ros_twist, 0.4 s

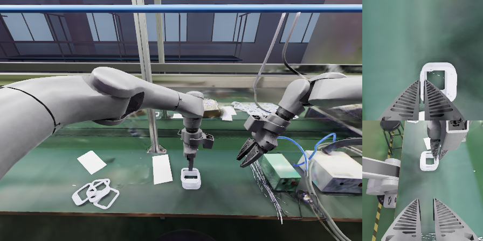R 336 -238 161, 0 41 -91, 100 0 0, 33. L 402 -27 45, 2 0 -100, -100 4 -2, 8. Base. Camera -117 24 627, 86 0 -50, 0 -100 0

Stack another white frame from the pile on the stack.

right_twist: {linear: {x: 0.000, y: 0.000, z: 0.000}, angular: {x: 0.00, y: 0.00, z: 0.00}}
right_gripper: {position: 0.033}
left_twist: {linear: {x: 0.000, y: -0.003, z: -0.009}, angular: {x: 0.01, y: 0.00, z: 0.03}}
left_gripper: {position: 0.000}
cmd_vel: {linear: {x: 0.000, y: 0.000}, angular: {z: 0.000}}
